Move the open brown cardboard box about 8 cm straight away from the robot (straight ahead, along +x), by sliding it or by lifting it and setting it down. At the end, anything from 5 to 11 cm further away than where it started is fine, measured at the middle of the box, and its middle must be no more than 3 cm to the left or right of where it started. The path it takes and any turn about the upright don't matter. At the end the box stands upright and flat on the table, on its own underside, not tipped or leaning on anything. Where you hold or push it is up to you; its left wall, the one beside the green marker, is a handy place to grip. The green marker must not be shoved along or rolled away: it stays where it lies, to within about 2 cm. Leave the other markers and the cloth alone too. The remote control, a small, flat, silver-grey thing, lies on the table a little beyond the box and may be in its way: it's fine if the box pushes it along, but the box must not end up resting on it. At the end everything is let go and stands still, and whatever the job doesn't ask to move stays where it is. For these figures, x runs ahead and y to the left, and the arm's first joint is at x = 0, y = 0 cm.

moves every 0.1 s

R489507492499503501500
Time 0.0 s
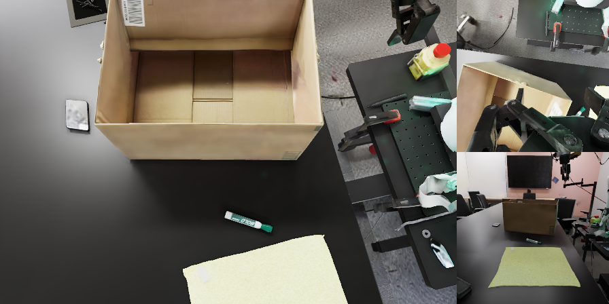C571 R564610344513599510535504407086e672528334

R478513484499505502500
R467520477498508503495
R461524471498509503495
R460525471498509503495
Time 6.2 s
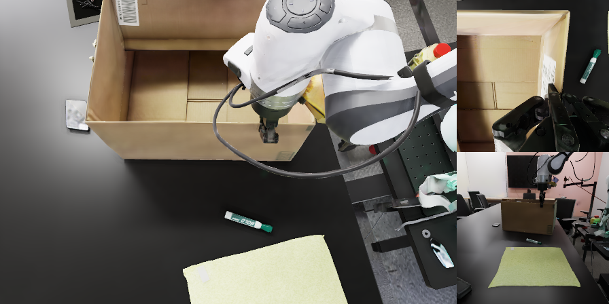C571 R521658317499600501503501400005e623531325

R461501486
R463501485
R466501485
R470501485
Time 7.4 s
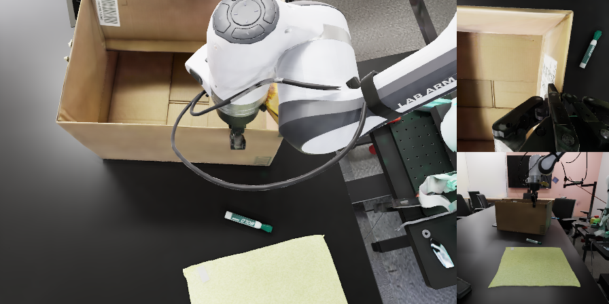C571 R507658315499600501503501400005e612536323

R489501489
R490501489
R491501489
R491501489
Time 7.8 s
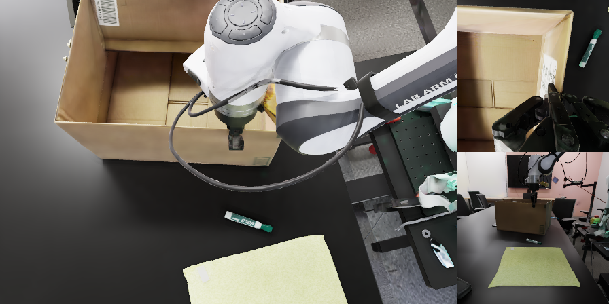C571 R506658314499600501503501400005e612536323

R492501490
R494501492
R497501495
hold
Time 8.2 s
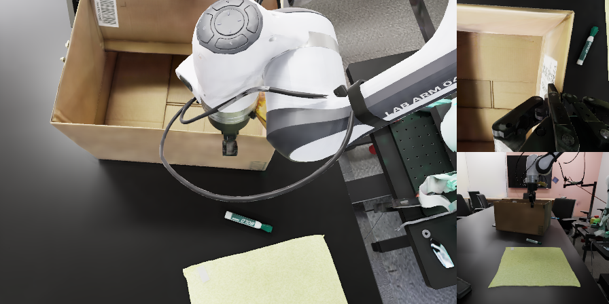C571 R504658312500600501502501400005e609537322

hold
R502499501
R502499501
R502499501
R502499501
R502499501
R502499502
R502499501
R502499501
R502499501
R502499501
R502499501
R502499501
R502499501
R502499501
R502499501500500500525
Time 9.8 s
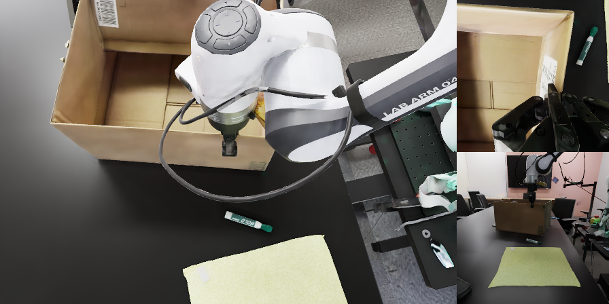C571 R504658312501600501502501400006e609537322

R502499501500500500525
R501499501500500500524
R501500501500500500515
R501502501500501500506
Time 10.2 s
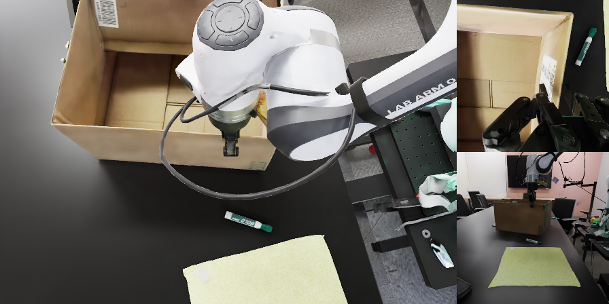C571 R505657311500600500503500400031e610537322

R501503501
R500503501
R499502501
R498501501
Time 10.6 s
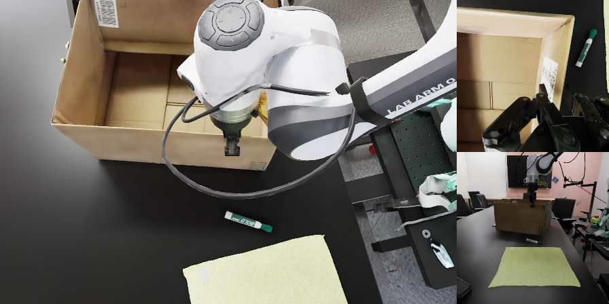C571 R505658312501600500503500400030e610537322

R497501500
R498501500
R498501499
R498490499500500501522
R498479500500500501522
R499464500500500501532
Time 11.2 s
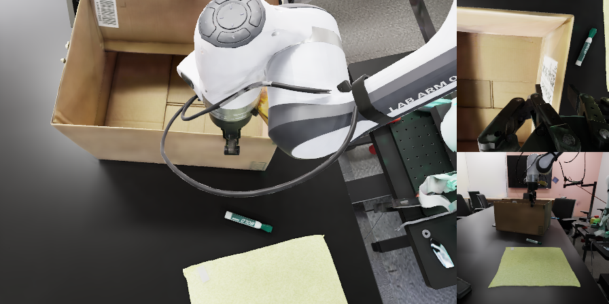C571 R505656312500600500503500400046e611536322

R502452500500500500523
R506445501501500499527
R509443502501501499518
R511451503501501499518
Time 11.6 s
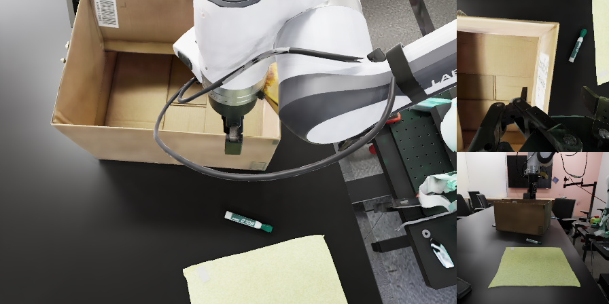C571 R506641311499600499503499400077e617533323

R512459504502501499509
R510475505502500498507
R506487505
R503495505503500498500
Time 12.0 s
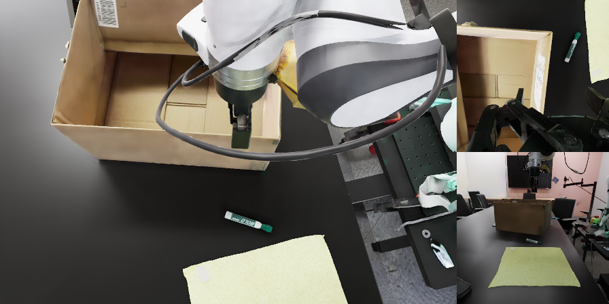C571 R508633311499600498503498400086e622531324

R502499505503500498500
R501500505503500499500
R501500505503500499500
R500499505
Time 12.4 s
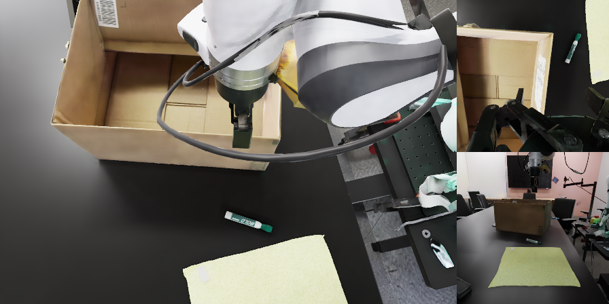C571 R509633312500600498503498400086e623531324

R500499504
R499499502
hold
hold
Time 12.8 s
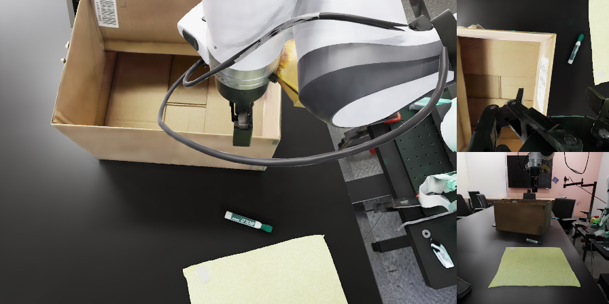C571 R509633313500600500502500400086e623531324

hold
hold
hold
hold
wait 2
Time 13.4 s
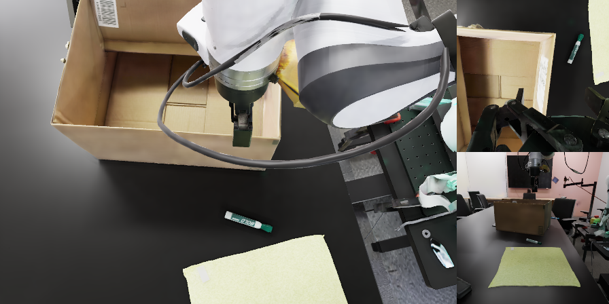C571 R509633312500600501503501400086e623531324

hold
hold
hold
hold
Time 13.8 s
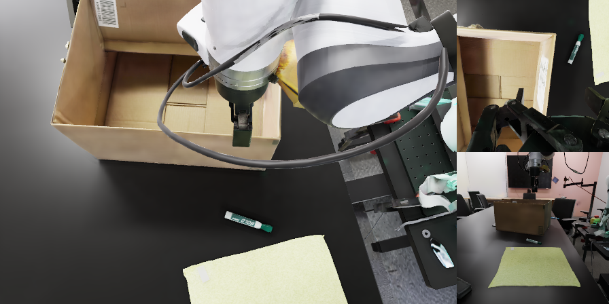C571 R509633313500600501503501400086e622531324

hold
hold
hold
hold
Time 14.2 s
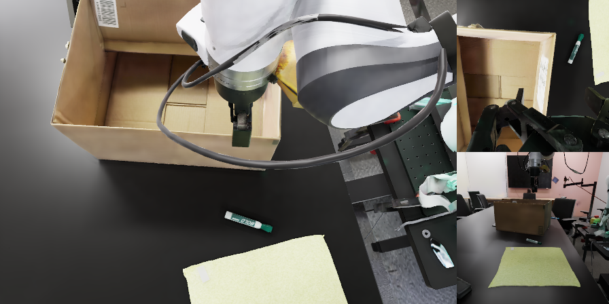C571 R508633313500600501503501400086e622531324

hold
hold
hold
